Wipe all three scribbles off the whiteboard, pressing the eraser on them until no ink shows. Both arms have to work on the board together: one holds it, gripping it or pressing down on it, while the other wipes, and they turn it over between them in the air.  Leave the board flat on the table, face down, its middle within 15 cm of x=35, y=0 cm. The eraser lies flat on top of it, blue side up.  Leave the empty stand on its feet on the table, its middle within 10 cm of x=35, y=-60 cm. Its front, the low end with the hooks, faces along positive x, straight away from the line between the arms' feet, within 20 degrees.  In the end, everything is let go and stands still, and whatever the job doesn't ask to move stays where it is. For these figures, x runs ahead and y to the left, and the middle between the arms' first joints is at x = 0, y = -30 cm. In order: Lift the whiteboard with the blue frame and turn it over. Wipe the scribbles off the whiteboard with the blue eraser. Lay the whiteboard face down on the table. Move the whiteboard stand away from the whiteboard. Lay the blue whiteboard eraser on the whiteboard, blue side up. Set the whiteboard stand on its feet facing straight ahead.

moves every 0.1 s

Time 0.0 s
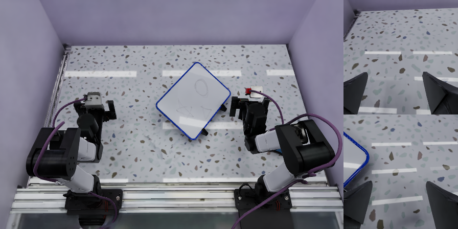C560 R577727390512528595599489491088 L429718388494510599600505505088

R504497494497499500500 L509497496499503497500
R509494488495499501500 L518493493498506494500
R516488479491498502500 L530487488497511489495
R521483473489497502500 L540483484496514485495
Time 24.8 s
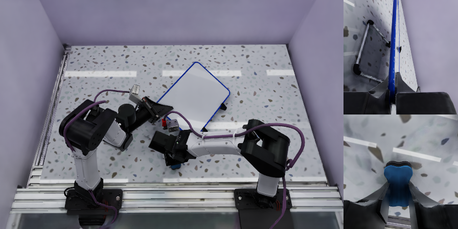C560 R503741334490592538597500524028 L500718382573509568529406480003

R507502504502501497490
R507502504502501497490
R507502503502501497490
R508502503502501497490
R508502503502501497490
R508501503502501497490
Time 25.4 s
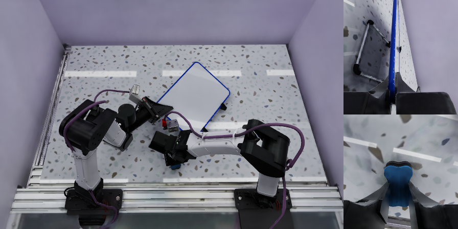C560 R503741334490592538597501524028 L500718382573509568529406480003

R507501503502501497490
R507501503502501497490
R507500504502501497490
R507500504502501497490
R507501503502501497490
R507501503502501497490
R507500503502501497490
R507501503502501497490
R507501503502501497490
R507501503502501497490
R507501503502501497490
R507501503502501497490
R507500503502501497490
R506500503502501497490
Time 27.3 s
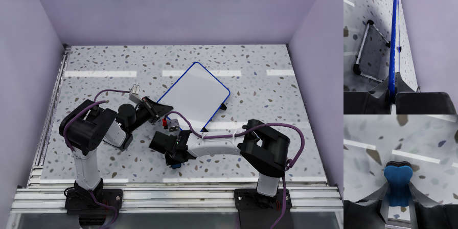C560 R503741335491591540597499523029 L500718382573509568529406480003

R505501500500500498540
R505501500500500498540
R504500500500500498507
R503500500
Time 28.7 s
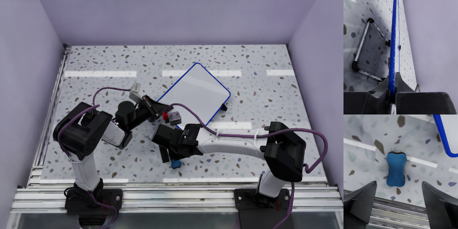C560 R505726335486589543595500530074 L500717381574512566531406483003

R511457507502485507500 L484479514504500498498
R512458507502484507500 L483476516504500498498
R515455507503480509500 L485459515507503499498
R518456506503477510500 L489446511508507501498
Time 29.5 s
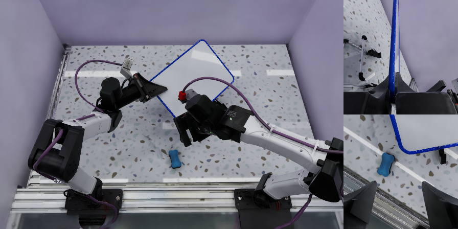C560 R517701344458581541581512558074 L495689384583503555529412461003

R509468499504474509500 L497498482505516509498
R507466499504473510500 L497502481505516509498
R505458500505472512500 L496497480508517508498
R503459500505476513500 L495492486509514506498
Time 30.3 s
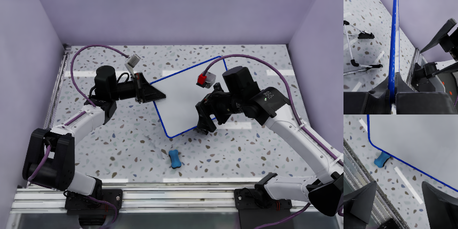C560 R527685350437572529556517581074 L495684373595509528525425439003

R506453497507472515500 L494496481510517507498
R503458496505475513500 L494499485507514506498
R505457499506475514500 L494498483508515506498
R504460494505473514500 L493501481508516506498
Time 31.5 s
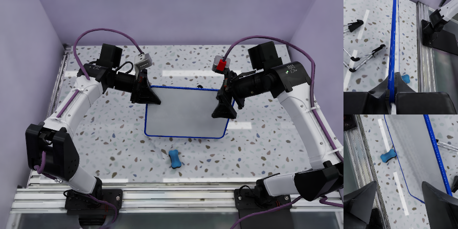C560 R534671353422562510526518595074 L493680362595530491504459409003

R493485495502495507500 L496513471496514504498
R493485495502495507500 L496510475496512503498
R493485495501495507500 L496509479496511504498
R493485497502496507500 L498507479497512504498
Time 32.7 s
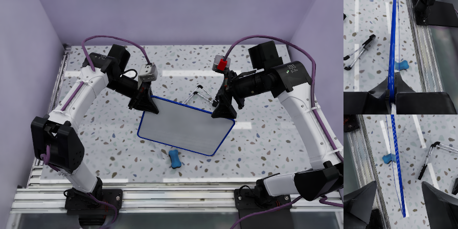C560 R533670352420560509525518595074 L492681354589539476488470405003

R495490498502497505500 L500505492489501500498
R496491498502497505500 L500505493489500500498
R496492498502497504500 L501505493489500500498
R496492498502497504500 L501505493489500500498
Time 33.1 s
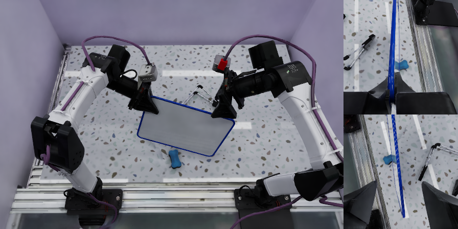C560 R533669352420559509524518595074 L492681354589539476487470405003

R497492499502498504500 L501505494489500500498
R497492499502498504500 L501505494489500500498
R497492499502498504500 L501505494489500500498
R497492499502498504500 L501505494489500500498
R497492499502498504500 L501505494489500500498
R497493499502498504500 L501504494489500500498
R498494500502498503500 L500501494491500499498
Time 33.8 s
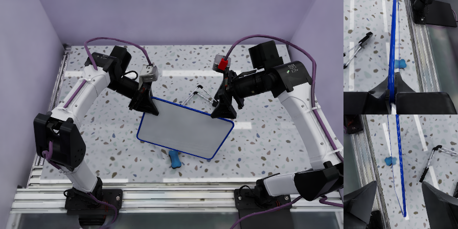C560 R532669351419558507522519596074 L492684353588540474488465407003

R499495501 L501497494494500499498
R499496501 L501495495496500498498
R500497501 L501495496497500497498
R500498501 L501495497498500497498
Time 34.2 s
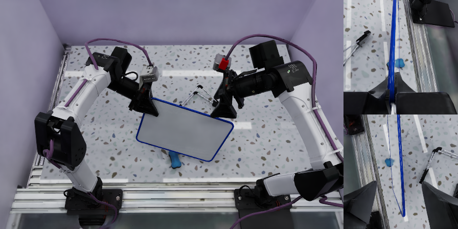C560 R532668351418557507521519596074 L492684353588540473488463408003

L502494497498500497498
L502495497498500497498
L502495497498500497498
R497505500497499499500 L501495497498500497498
R493511500494497498500 L501495497498500497498
R487522499488494495492 L501495496497500497498
R481533497482491493492 L501495497498500497498
R474539492481491493489 L502495497498500497498
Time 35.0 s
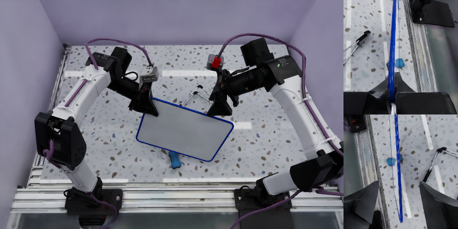C560 R528673353420559498517526595066 L492684353588540473488463408003

R470540488483492494494 L502494497498500497498
R477529487488495496500 L502495497498500497498
R474529489492498497495 L501495497498500497498
R471532493494501498500 L501494497498500497498
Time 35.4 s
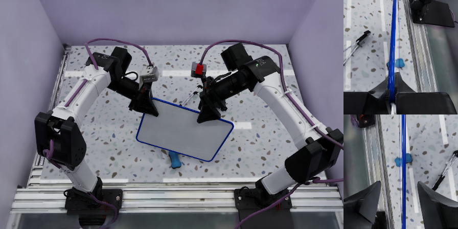C560 R521680350422561487511535593059 L492684353588540473488463408003

R476528495496502498460 L501495496497500497498
R485520499497502497460 L502495497498500497498
R495510504500504497460 L502495497498500497498
R498508503499503498478 L502495499
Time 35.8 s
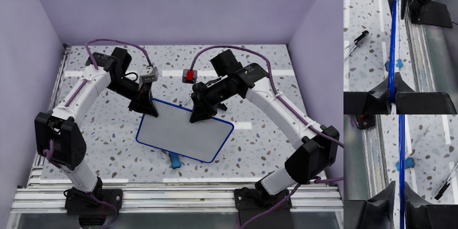C560 R516685349422561487512535593010 L492684352588539472488461409003

R499507500498502498486 L502495499
R498507497497501499500 L501496500
R498507497497501499500 L501496500
R498507497497501499500 L501496500
R497500501502500499496 L500489503504499498498
R496492504507500498496 L499481505509499498498
R494480510514499498496 L497469509517498497498
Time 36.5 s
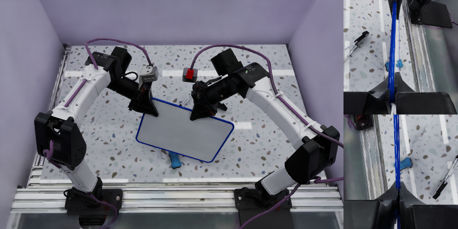C560 R516684350422562489513533594005 L492682353588539473488463408003

R493470514521498498496 L496458512523498497498
R491465516525497498496 L494454512527497497498
R490465518527497498496 L493454513529497498498
R490469518527497497496 L493458513530497497498
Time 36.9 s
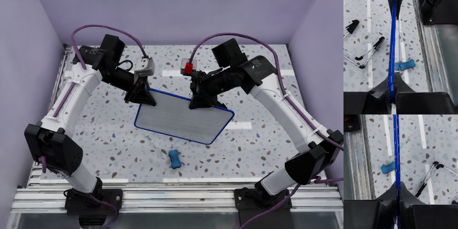C560 R514673355423564501511511599005 L490671356589544484490485402003

R491471520528497497496 L494461514530497497498
R491475522529497497496 L494465516531498497498
R490477524530497497496 L494467517532498498498
R490480526531498497496 L494471518534498498498
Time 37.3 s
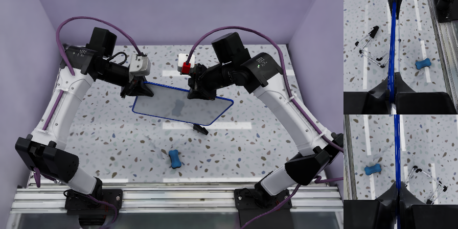C560 R513665358424563513507489599005 L488663359589545497492507401003

R489481528533498498496 L494472519535498498498
R489483528534498498496 L494475519536498497498
R490486528534498498496 L495480519537499496498
R491493529534499498496 L495487520537499496498
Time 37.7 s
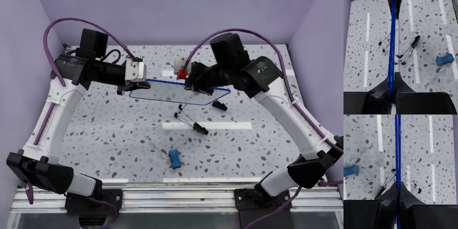C560 R510661363424559525503464593005 L486659363589544511495533406003

R491496530534499499496 L495490521537499497498
R491499532535499499496 L496493522538499497498
R491499532536499500496 L496494522539499498498
R491502532537499500496 L495498522540499498498
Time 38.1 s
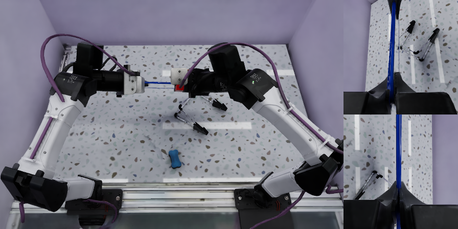C560 R508665368423553536499443582005 L484663366589540524498554416003

R491503531538499500496 L495500522541499498498
R491505531539500500496 L495502522542499498498
R491505531539500500496 L496503522542500498498
R492504530539500500496 L496502521541500498498
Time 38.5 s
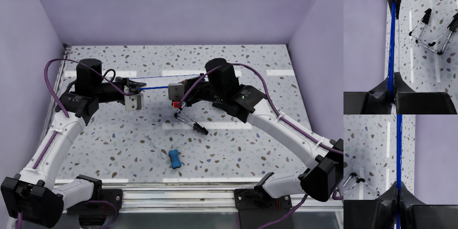C560 R506673374422543545496424565005 L481672371588532536500573432003

R493501527536500500496 L497500520539500498498
R495497523533500501496 L498496516536500498498
R496493519530501501496 L498492513533500499498
R496492516526501501496 L498489510529500499498
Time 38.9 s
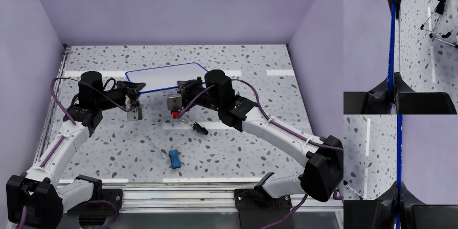C560 R505678378421533552495412548005 L480678375587523542502586449003

R496492514523501501496 L498489508525500499498
R496493513519501501496 L498490505522500499498
R495496511517501501496 L499493504520501500498
R496499510516501501496 L499495503518500500498
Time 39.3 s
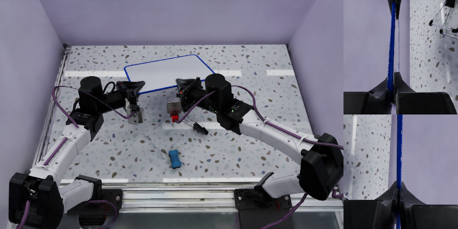C560 R504679380420526554494407536005 L480679377587518546502592460003

R497500509515501501496 L499497503518500500498
R498500509512501501496 L500496502515501500498
R498498507510502501496 L500494502513501500498
R498496505508502501496 L501492501511501500498
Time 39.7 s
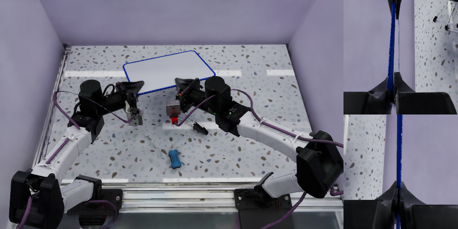C560 R503679382420522555494405530005 L479679378587515548502594467003

R499497504507502501496 L502493500510502500498
R500499504506502501496 L502494499508502500498
R500499504505502501496 L502495499508502500498
R500500503504502501496 L502496499507502500498
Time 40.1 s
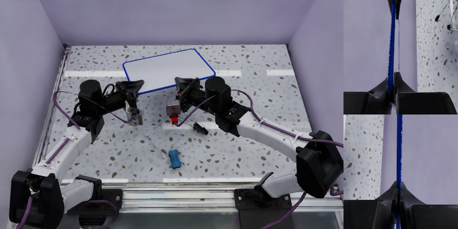C560 R503679382420521556495404529005 L479679378587514548502595468003

R500500503504502501496 L502496499507502500498
R499500503504502501496 L502496499507502500498
R499500503504502501496 L502496499507502500498
R499500503504502501496 L502496499507502500498
R500500503504502501496 L502496499507502500498
R500500503504502501496 L502496499507502500498
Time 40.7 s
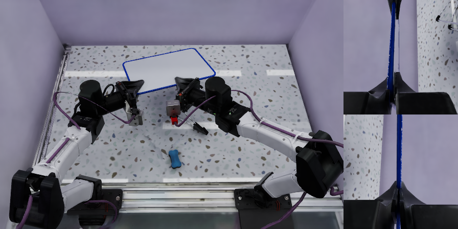C560 R503679382420521556494404528005 L479679378587513548502595469003

R500500503503502501496 L502496498506502500498
R500499503503502501496 L502495498505501500498
R500499503503502501496 L502495498504501500498
R500500503502502501496 L502495498504501500498
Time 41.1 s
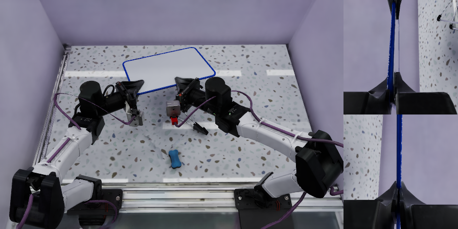C560 R503679382420520556494404527005 L479679378587512548503596471003

R500500503502502501496 L502495498504501500498
R501500503502502501496 L502496498504501500498
R500500503 L502496498503501500498
R500500503 L502496498503502500498
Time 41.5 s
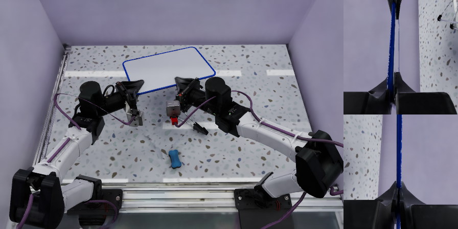C560 R503679382420520556494404526005 L479679378587512548503596471003

R500500502 L502496498503502500498
R500500503 L502496498503502500498
R500500503 L502496498503502500498
R500500503 L502496498503502500498
R500500502 L502495498503501500498
R500500502 L502496498503501500538
R500501502 L502496498502501500538
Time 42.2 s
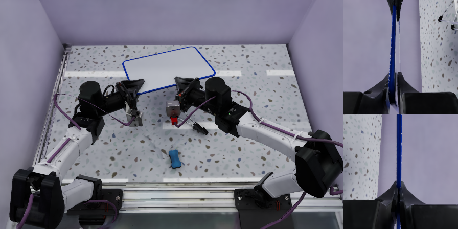C560 R503679382420520556494404526005 L480678378588511546502597475023

R501501503 L501497499501500500531
R502496502502502502496 L496503503498496500500
R502492502503502502496 L494505506496494500500
R502491501503502502496 L493505507496493500500
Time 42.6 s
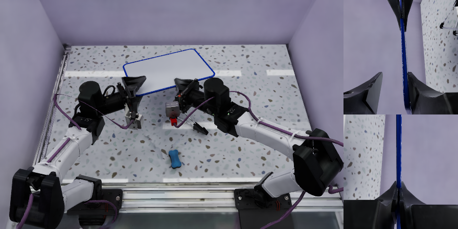C560 R503681382420522556493404527005 L481676376590509542501597478040

R502491501503502502496 L493505508496492500500
R502491501503502502496 L479504501496492500515
R502491501503502502496 L466503494495492500515
R502491502503502502496 L455502487495492500511
